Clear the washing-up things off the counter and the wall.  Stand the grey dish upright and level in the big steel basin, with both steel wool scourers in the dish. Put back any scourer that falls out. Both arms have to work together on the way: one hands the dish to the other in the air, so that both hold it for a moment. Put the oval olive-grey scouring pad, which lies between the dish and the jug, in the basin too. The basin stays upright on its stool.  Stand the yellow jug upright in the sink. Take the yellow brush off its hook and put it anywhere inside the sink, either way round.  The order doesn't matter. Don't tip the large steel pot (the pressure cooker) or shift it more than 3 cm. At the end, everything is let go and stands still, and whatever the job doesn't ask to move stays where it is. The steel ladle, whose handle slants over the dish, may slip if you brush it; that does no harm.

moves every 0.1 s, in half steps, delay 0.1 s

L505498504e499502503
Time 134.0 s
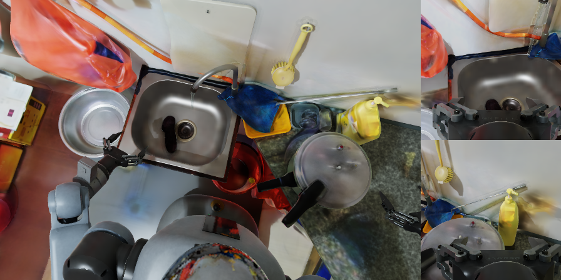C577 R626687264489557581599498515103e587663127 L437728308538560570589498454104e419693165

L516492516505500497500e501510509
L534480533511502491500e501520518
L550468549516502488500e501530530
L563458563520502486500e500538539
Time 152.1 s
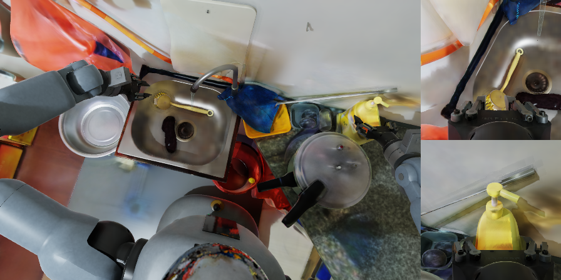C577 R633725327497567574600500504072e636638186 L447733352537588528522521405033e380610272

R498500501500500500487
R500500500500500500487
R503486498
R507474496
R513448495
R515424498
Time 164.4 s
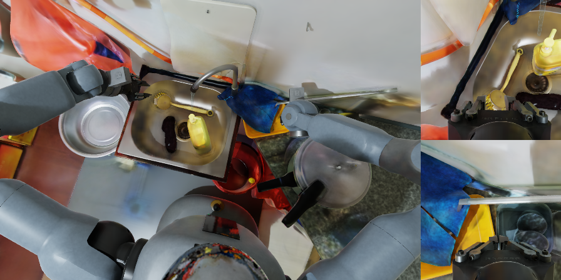C577 R579757330520595522598480499004e612625263 L447733352537588528522521405033e380610272

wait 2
R501486495497500499496
R503472489496500498496
R499462487496498493496
R496464481495496491496
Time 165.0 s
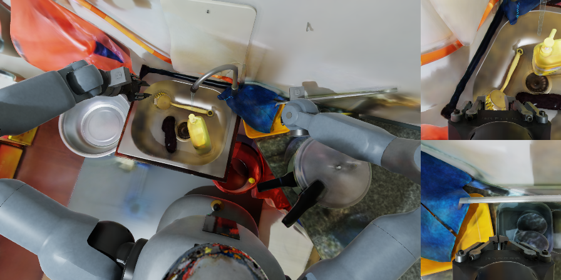C577 R580754329521595521598478499004e611623263 L447733352537588528522521405033e380610272

R487468482494496490496
R484470481491498489496e467464519
R480472482491498489496e464466521
R485472483495498487496
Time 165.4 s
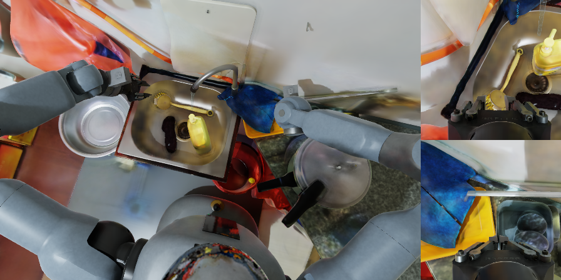C577 R577748325528595516596471502004e607617265 L447733352537588528522521405033e380610272

R482478481497500490496
R476480484499504494496
R479482489502506496496
R484486493504506500496
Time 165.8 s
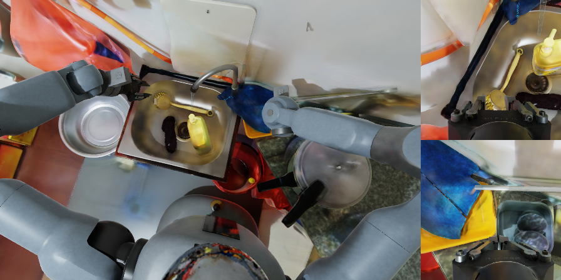C577 R573744321534593513594466501004e602615268 L447733352537588528522521405033e380610272

R488490491503506501496e515516494
R491492493e519522493
R491498493504506502496
R492496495508510505496
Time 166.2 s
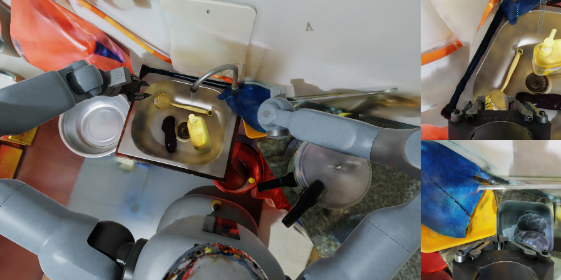C577 R570742321534593514594466497004e604616267 L447733352537588528522521405033e380610272

R494496494508510505496
R495496491506510503496e522522487
R493496492506508503496e523526488
R494502494504504502496
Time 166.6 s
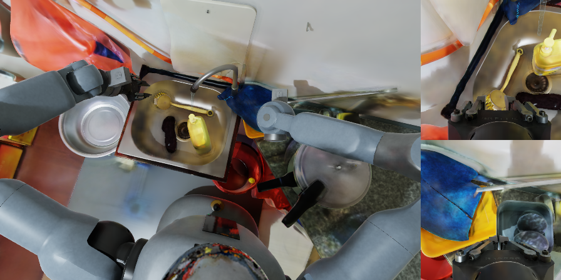C577 R569741320533593518594469488004e606618266 L447733352537588528522521405033e380610272

hold
hold
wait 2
R454490504500484504496e489494509
R337468503502442511496e452478533
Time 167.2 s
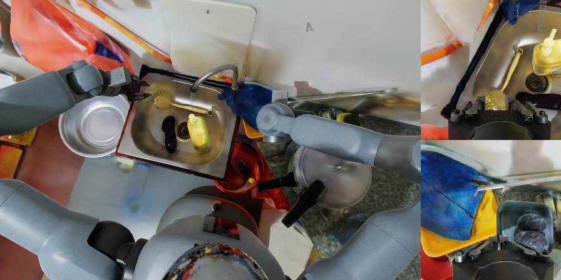C577 R567741320532593519595470488004e606619266 L447733352537588528522521405033e380610272

R214446472500396516496e405460559
R302462464499428510496e433470540
R319466419497426506496e427470534
R299464380495404503496e408464536
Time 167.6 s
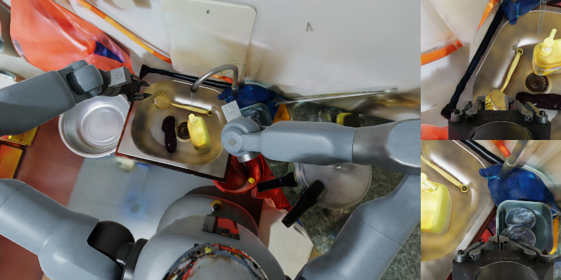C577 R524733314510595531589478540004e593614274 L447733352537588528522521405033e380610272

R330470373495420503496e416470531
R445490442497470499496e468488509
R493498488499494498496
hold
